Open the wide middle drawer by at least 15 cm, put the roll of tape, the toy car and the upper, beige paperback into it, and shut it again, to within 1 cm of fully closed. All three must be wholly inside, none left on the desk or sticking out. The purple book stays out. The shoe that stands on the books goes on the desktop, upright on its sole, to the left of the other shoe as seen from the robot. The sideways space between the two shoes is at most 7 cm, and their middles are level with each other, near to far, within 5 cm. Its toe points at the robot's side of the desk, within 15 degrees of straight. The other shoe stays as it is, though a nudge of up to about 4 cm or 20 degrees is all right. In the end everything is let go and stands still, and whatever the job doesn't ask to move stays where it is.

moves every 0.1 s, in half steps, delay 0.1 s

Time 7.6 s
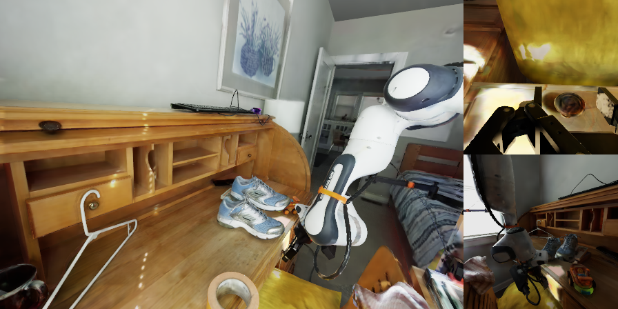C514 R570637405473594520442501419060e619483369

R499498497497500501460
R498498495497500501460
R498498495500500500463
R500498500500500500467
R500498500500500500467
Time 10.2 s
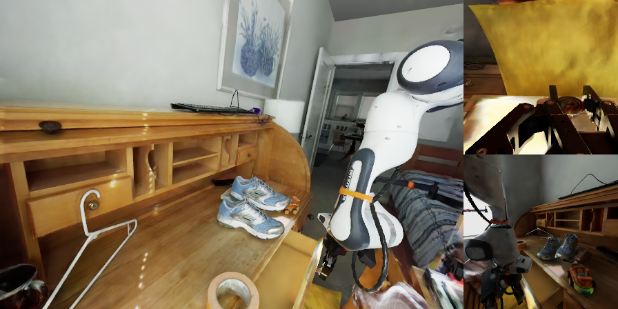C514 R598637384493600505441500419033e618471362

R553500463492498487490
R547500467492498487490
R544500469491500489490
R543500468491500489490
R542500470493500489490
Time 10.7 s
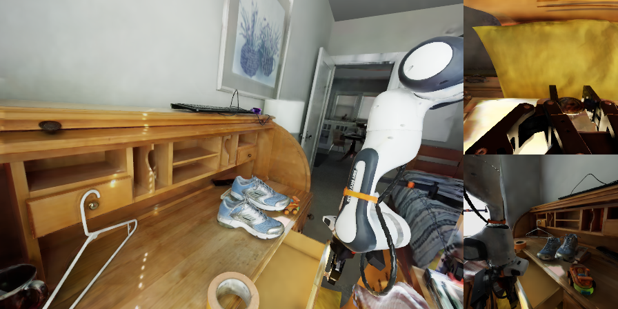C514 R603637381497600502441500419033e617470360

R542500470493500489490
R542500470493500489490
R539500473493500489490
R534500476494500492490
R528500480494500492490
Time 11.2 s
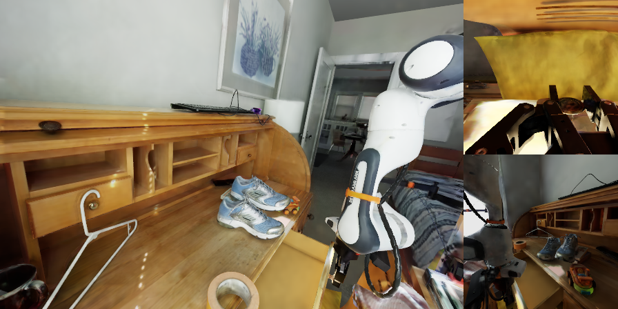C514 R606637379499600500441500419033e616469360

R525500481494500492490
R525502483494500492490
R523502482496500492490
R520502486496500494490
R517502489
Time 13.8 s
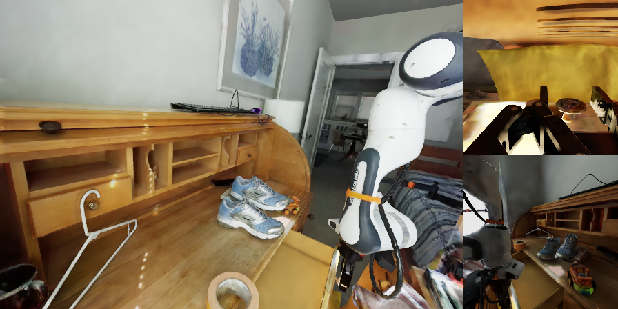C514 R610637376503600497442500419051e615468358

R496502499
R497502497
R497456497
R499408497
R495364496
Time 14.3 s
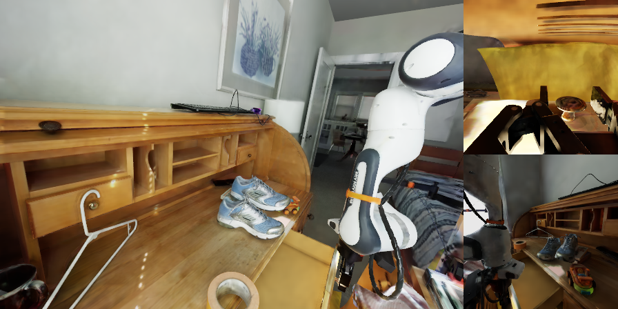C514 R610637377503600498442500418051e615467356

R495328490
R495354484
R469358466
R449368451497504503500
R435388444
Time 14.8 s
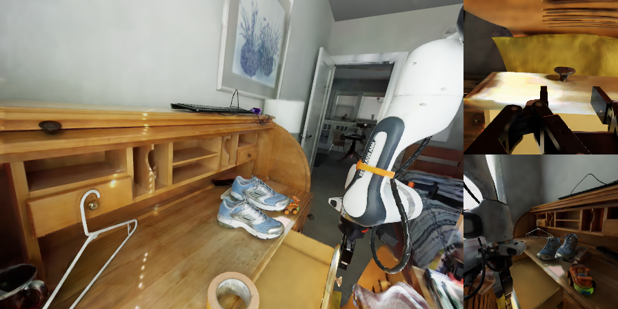C514 R607616379503600500443502418051e617450338

R423404440
R425420441
R454444455
R457452460
R454454461
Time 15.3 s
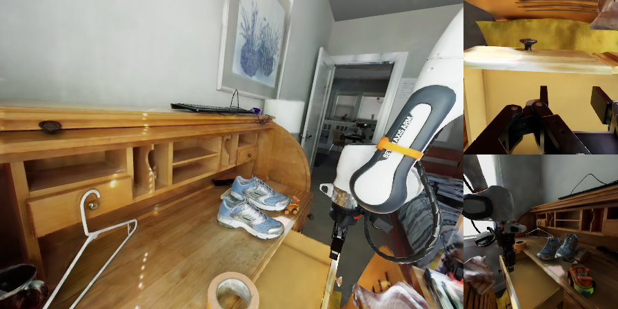C514 R592602372502600500443501418051e622441321

R440452459
R452460467
R444462466
R439466467
R428466463499502497500
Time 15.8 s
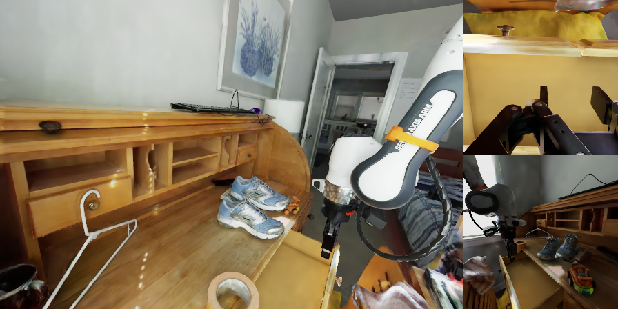C514 R581597366501600499443500418051e625440317

R445472471
R441476469
R438482471
R429484467499502497500
R445488475
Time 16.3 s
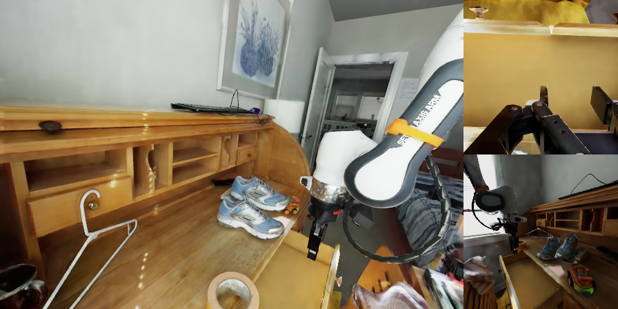C514 R567594360500600500443499418051e623439314

R441496474
R437502474498504495500
R424506470498504495500
R440506477498504495500
R436508476498504495500
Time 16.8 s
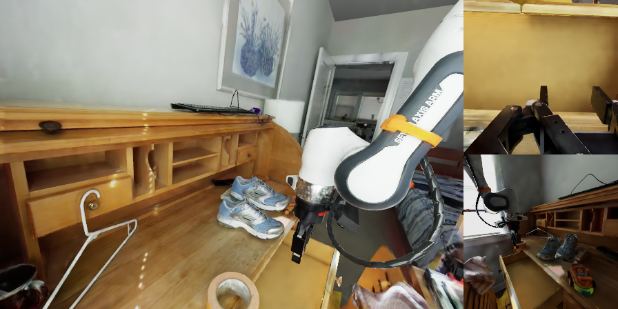C514 R554592355499600500443499418051e619441313

R434508476498504495500
R423508472498504495500
R440506477498504495500
R436508476498504495500
R432508475498504493500
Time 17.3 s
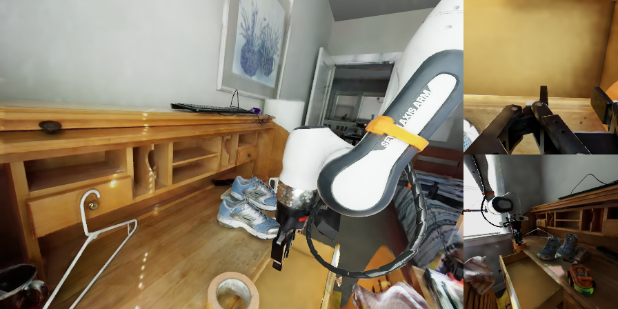C514 R541593350498600500443499418051e612443314

R426508475498504493500
R439506479500504494500
R446506484500504494500
R457506490500504494500
R463506492500504494500
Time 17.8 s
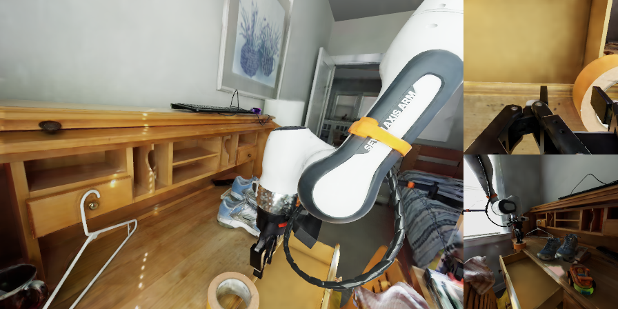C514 R530594345498600500443498418051e606446314

R468504493500504494500
R476502496500502494500
R482502498500502494500
R485500499502502494500
R487500500502502494500
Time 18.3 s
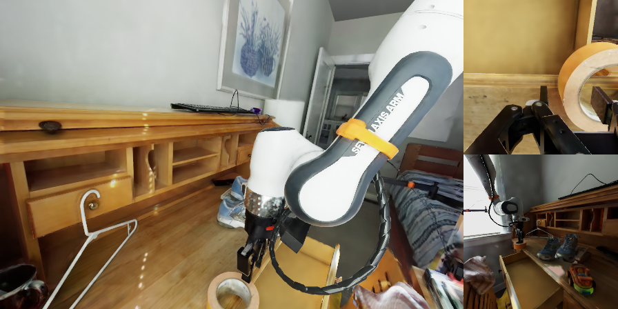C514 R522595342497600499443498418051e601448314

R487500500503502492500
R487500500501502492500
R493500502501502492500
R500500506502502494500
R504500508502502494500
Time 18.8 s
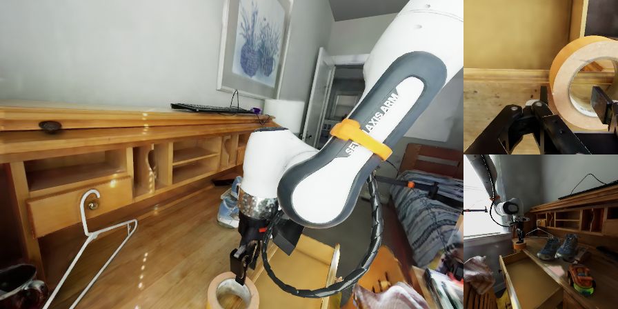C514 R519595341497600499443498418051e600449314

R508498507502502494500
R508498507502502494500
R508498507502502494500
R506498506502502494500
R504498508
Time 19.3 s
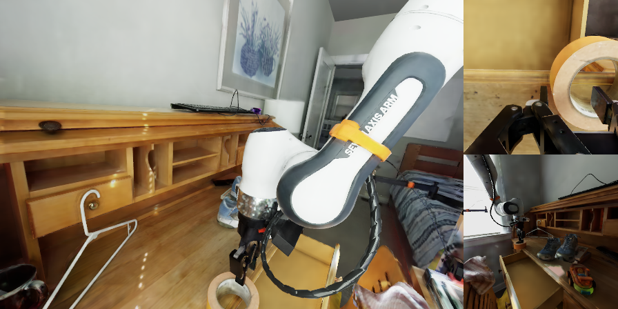C514 R519596341499600500442499418051e599450314

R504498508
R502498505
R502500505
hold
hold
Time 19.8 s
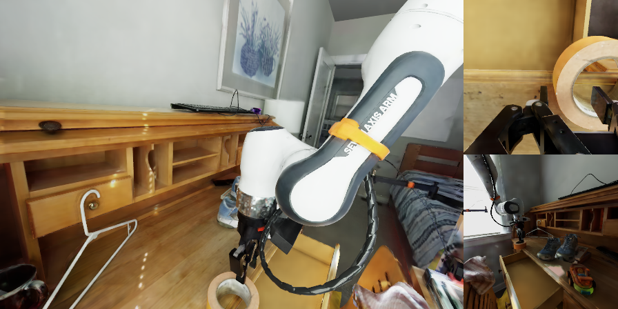C514 R519595341500600500442500419051e599450314

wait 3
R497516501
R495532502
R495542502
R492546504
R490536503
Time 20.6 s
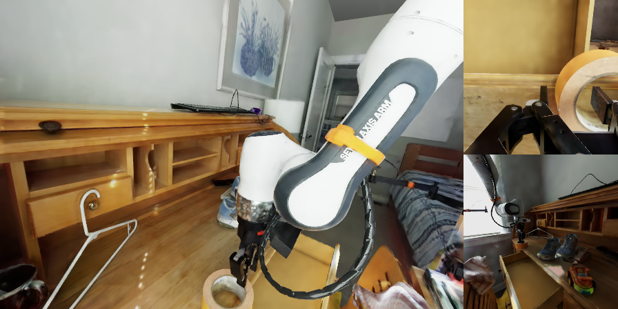C514 R520599341502600500442501419051e598451315

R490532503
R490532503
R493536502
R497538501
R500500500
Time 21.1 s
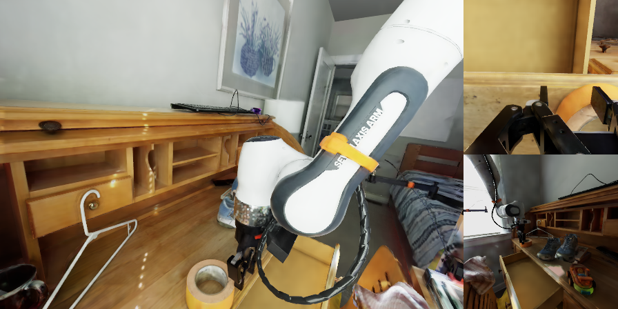C514 R519600342501600500442500419051e596453315

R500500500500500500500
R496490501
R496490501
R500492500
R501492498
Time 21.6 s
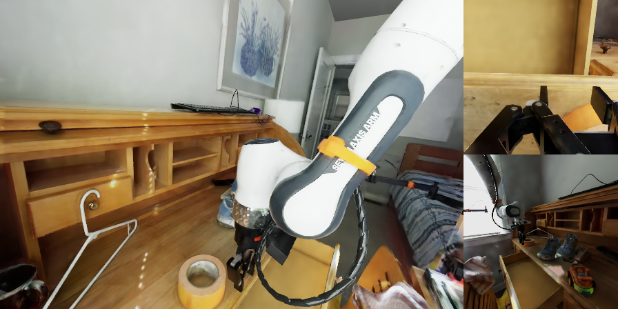C514 R519602342501600500442501419051e595453315

R503492499
R500466500
R497440501
R475440517
R456448529
R439468543
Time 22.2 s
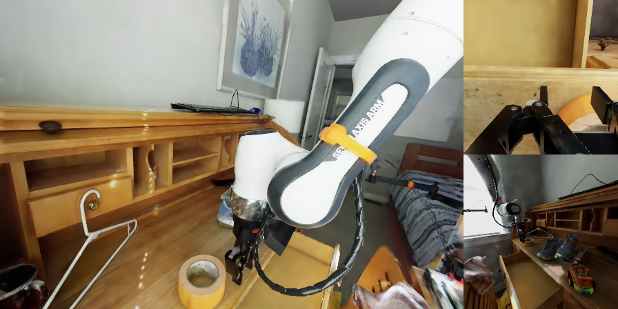C514 R517596343501600500442501419051e597452315

R430490550
R424506555499500502500
R420520555
R438524538
R453536526
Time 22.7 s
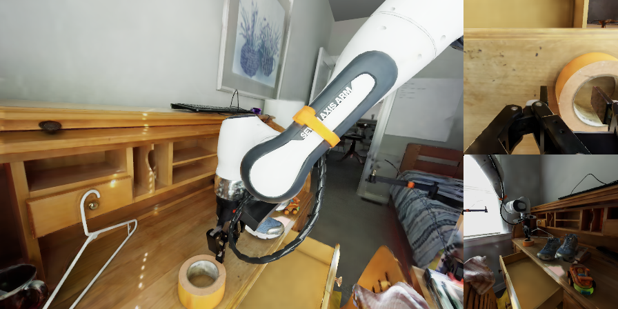C514 R506592352500600501440501420051e594455317

R465546516497494501500
R476550509497494501500
R482552504497494501500
R484540503497494501500
R484536503497494503500
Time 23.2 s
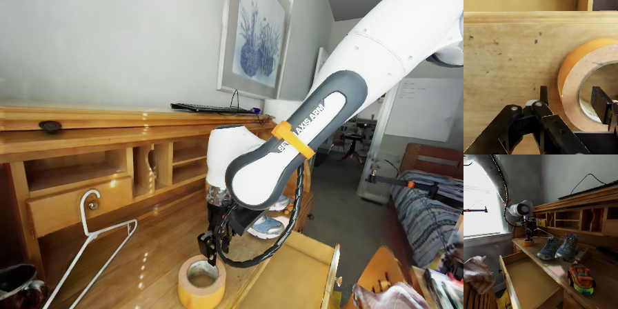C514 R502598354502600501439502420051e588460320

R484534503498494506500
R487532502498494506500
R487526500498494506500
R487526500498494506500
R487524500498494506500
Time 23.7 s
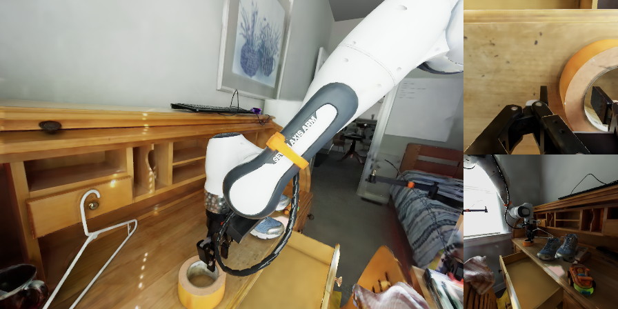C514 R502603355502600501439502420051e586463321

R487526500498494506500
R487528500498494506500
R487524500498494506500
R487520500498494506500
R487514500498494506500
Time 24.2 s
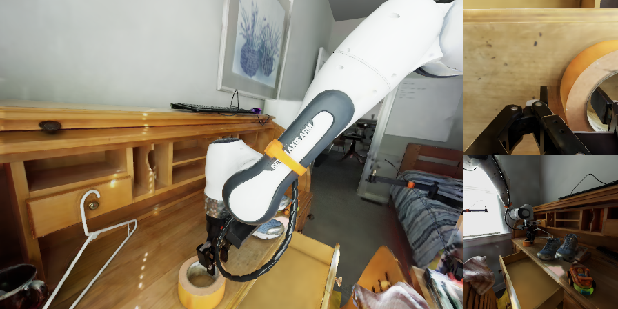C514 R502605355502600501440502420051e585465321

R487510500498494506500
R487508500498494506500
R487508500498494506500
R491508501
R494508500
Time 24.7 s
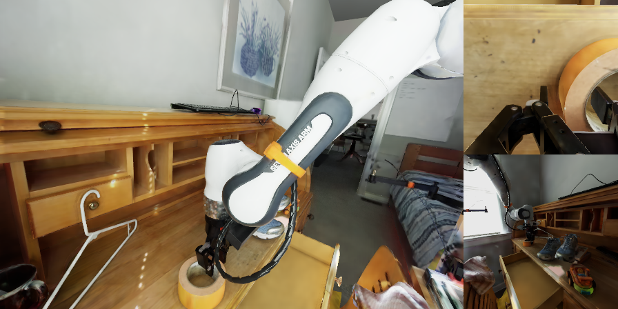C514 R501606355500600501441501419051e584465322

R496504499
hold
hold
hold
hold
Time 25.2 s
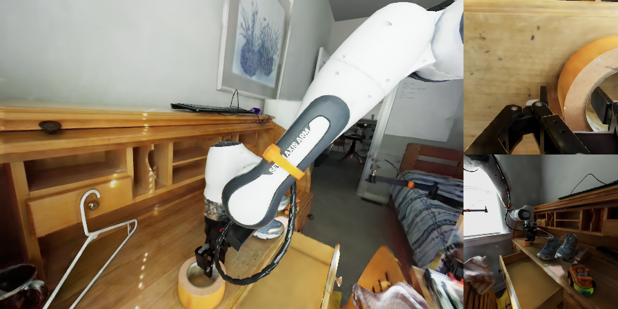C514 R500607355499600500442500419051e584466323

hold
hold
R503498499499502497460
R503498499499502497460
R503498499499502497460
R503500499499502497463
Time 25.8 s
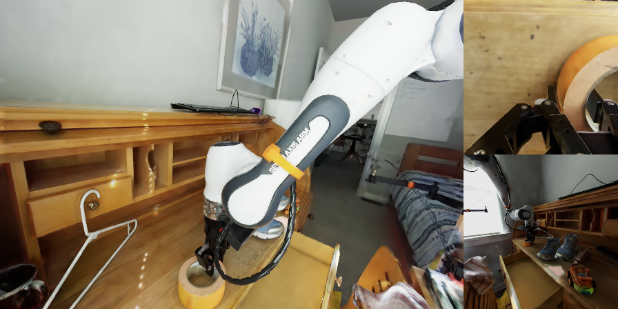C514 R500607355499600500442500419032e584466323

R504500499499502497474
R503500499499502497477
R503500499500502500477
R502500501500502500477
hold
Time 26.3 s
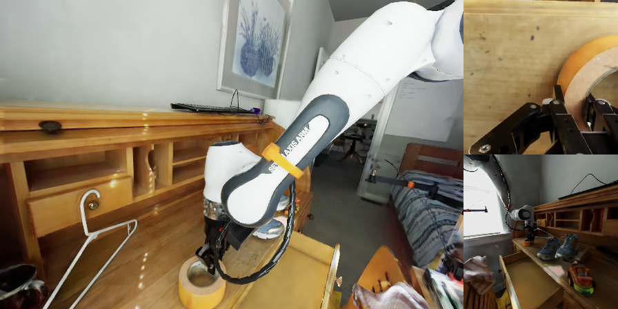C514 R500607355500600500442500419024e584466323

hold
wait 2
R518462498
R532426494
R561424487
R587430479
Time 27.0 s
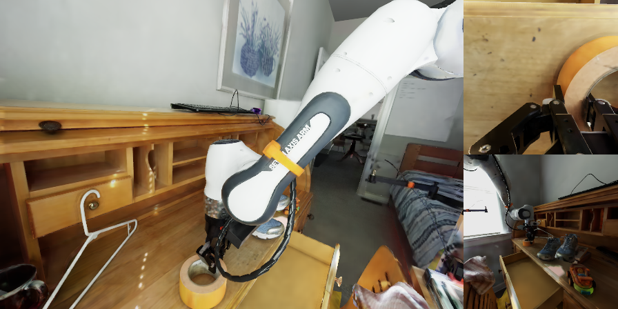C514 R501605355500600500441500419024e585464322

R608446474
R590464478
R589472480
R589476480502498505490
R598478478502496505490
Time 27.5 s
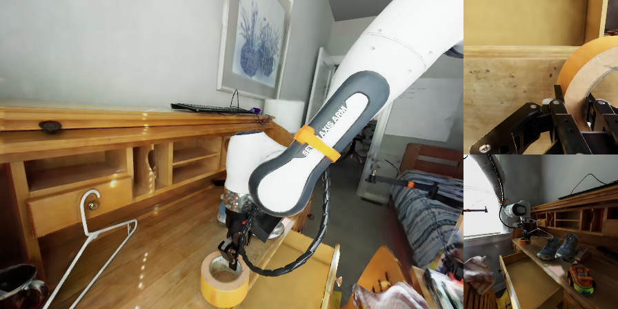C514 R515600352502600499440501420024e594455320

R578478482502496505490
R580476483502494507490
R584474482502494507490
R596476480502494507490
R575476483502494507490
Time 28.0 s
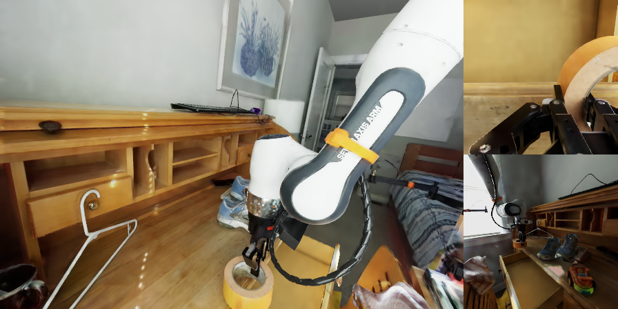C514 R529600348503600499439501420024e600450318

R578482482504494508490
R579488480504494508490
R576492482504494508490
R564508486502494507490
R549522491504492508490
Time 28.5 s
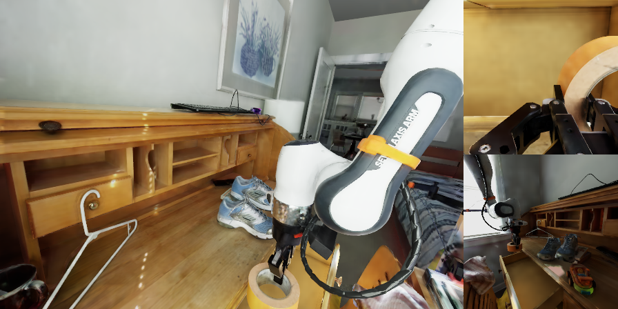C514 R542601345503600499439501421024e606446316

R528532497504492508490
R513538498502492505490
R502544501502492505490
R496548505502492505490
R494550506502492505490
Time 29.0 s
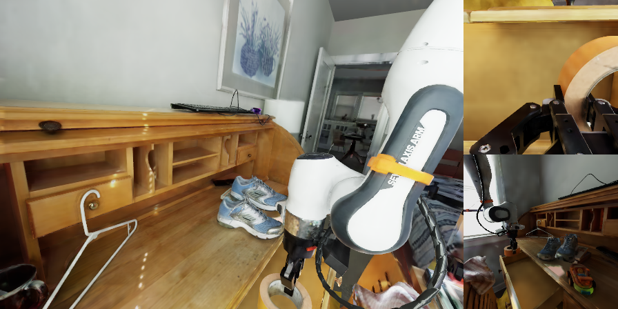C514 R549608343502600499439500421024e604448318

R491550508502492505490
R488550511502492505490
R485550512502492505490
R485550512502492505490
R486550510502492505490
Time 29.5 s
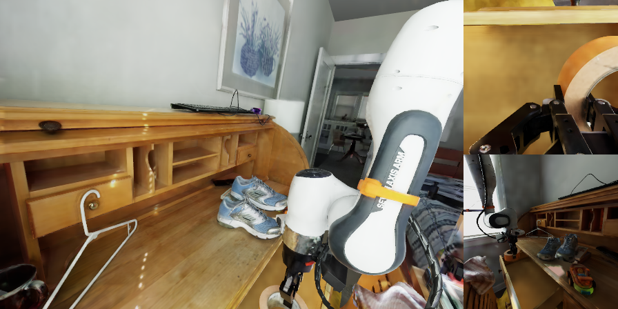C514 R550618343502600498439500421024e597454322

R486550510502492505490
R487552508502492505490
R485552507502492505490
R485552507502492505490
R485548506502492505490
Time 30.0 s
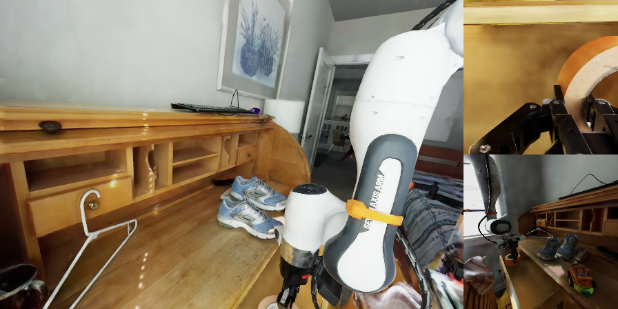C514 R550627344502600498438500421024e590461325

R485542506502492505490
R485536506504492506490
R484522505504492506490
R484516503502492505490
R485514501502490505490
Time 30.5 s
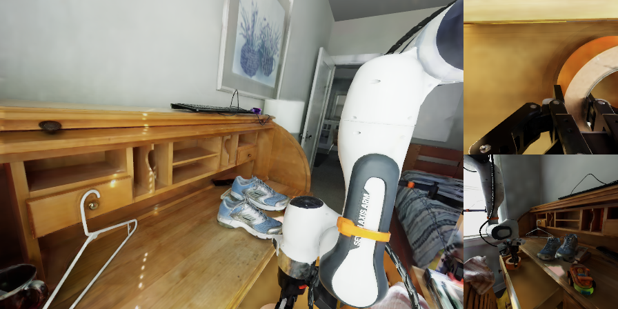C514 R550634344502600499438500421024e585467328

R485514501502490505490
R485516499502492505490
R487516500502492505490
R487512500502492505490
R487506500502492505490
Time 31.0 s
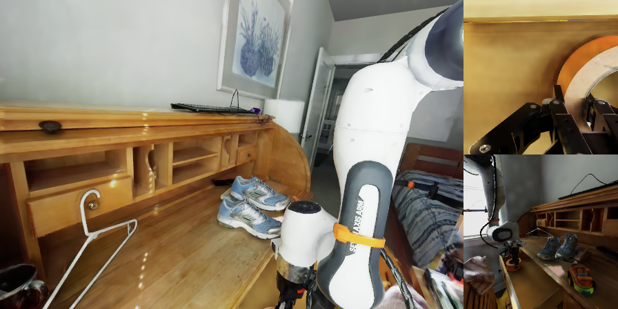C514 R550638344502600499438500421024e583470328

R485500499502492505490
R485496499502492505490
R485494499502492505490
R490496499502492505490
R494496498501494503490
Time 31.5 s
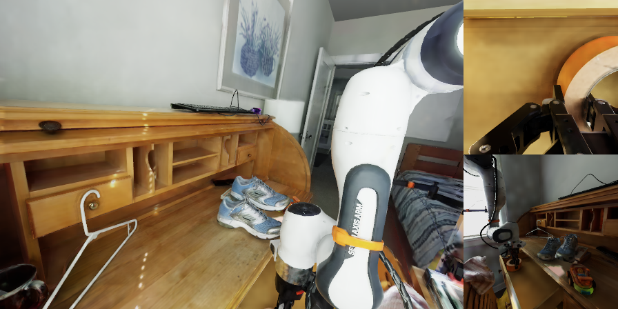C514 R549638344501600499440500420024e582471329

hold
hold
hold
hold
hold
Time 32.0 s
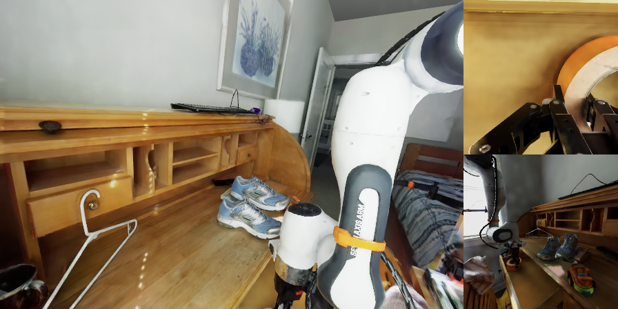C514 R548638344500600500442500419024e582471329

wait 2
R503498499500500500540
R502498501500500500540
R502498501500500500540
R503498499500500500540
R503498499500500500540
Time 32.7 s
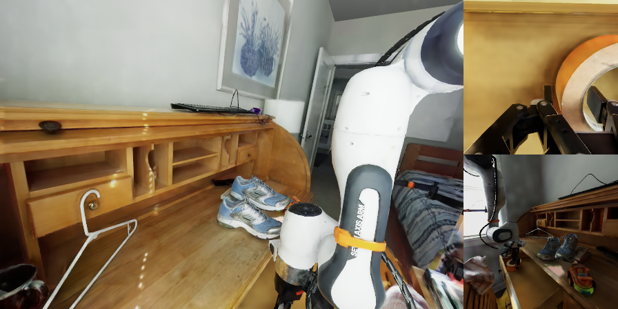C514 R548638344500600500442500419048e582471329

R503498499500500500535
R502498501500500500526
R500498500500500500516
R500498500500500500506
hold
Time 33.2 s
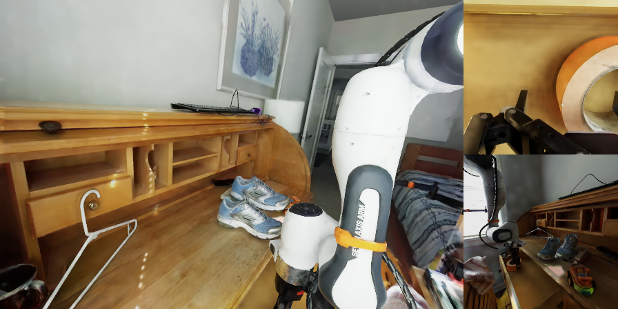C514 R548638344500600500442500419089e582471329

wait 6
R500456500
R500412500
R502370505
R505342510
R510334527501498503500
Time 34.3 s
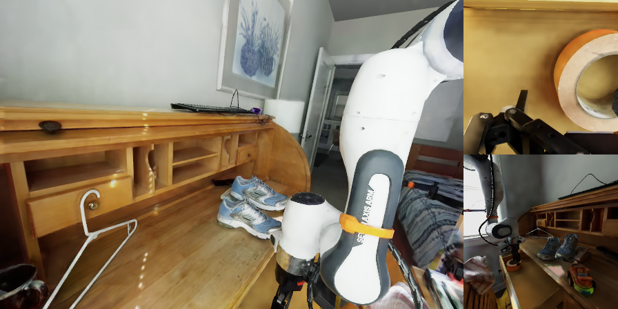C514 R547631345499600500442500419089e586466327

R515338543502496505500
R518352565504496508500
R520364579503494510500
R515372587504494512500
R512376589504494512500
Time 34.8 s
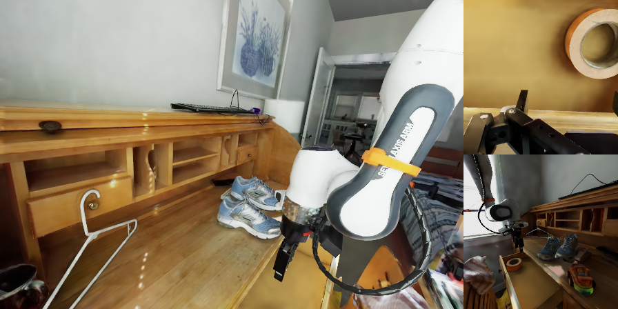C514 R547602356494600504444500417089e608446319

R508378587504494512500
R505378584504494512500
R501378585504492514500
R496378587504492514500
R492378590504492514500
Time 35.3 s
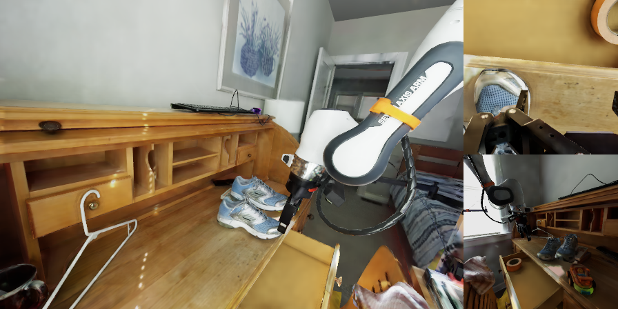C514 R549580373485599509449500414089e624439314

R492380592502492513500
R493386601503492516500
R492394609503492516500
R492424611503492516500
R490452611503492516500
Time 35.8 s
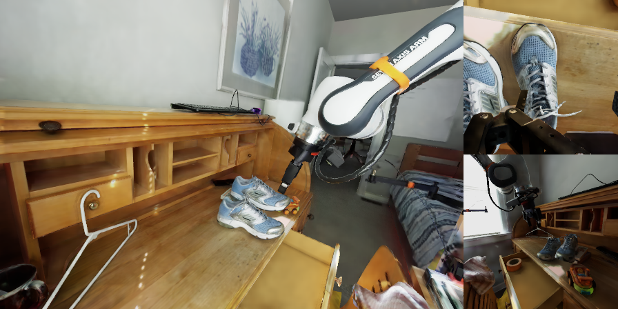C514 R549558391476596513453501411089e632437309

R489476606503492516500
R485506605501492515500
R482528608502492513500
R480544614504492514500
R479556618506492515500
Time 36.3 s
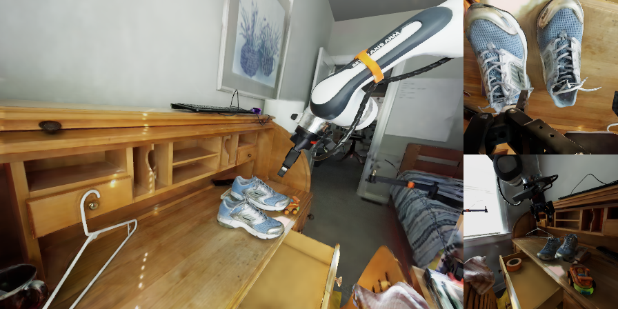C514 R550553407466593514458499409089e631438314

R479564618506494515500
R479564611506494513500
R478552590505496510500
R475544578505498510500
R474538569505498510500
